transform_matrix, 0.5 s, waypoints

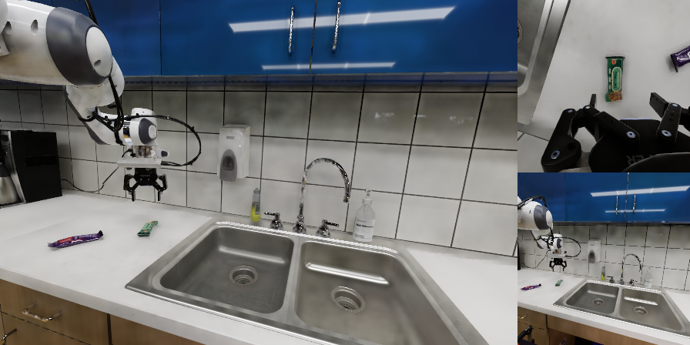R 677 292 128, 0 -1 -100, -47 88 -1, 87. Camera 17 -326 398, 95 25 -16, 26 -96 6
matrix: -0.880 -0.474 0.000 0.677 -0.474 0.880 -0.006 0.292 0.003 -0.005 -1.000 0.128; gripper: 0.087

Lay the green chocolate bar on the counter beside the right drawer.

done
